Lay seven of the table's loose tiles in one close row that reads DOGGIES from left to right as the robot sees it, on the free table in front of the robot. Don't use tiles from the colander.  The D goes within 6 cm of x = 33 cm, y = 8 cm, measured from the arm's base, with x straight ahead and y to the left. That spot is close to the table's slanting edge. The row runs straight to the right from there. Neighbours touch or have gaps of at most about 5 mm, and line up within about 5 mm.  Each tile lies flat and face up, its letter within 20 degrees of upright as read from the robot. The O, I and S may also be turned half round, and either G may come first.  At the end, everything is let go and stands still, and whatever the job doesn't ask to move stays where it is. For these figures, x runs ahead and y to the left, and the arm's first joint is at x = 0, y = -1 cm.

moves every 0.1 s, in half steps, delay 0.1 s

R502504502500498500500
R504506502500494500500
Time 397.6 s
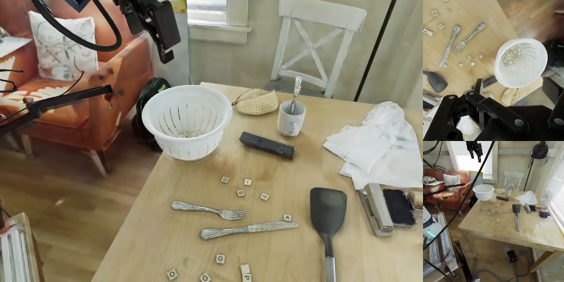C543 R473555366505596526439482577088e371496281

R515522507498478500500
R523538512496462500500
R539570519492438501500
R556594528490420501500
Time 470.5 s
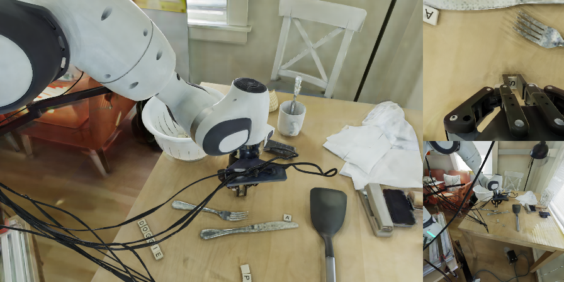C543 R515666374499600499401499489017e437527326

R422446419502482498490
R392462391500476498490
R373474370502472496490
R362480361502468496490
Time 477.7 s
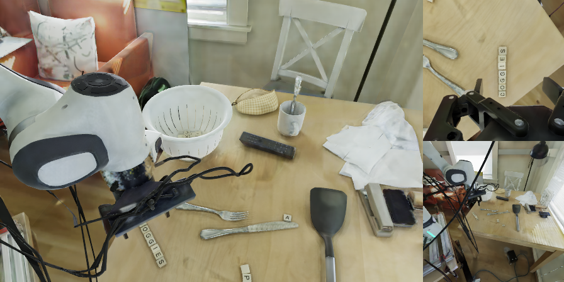C543 R461638333500600499414499449088e384494292

done
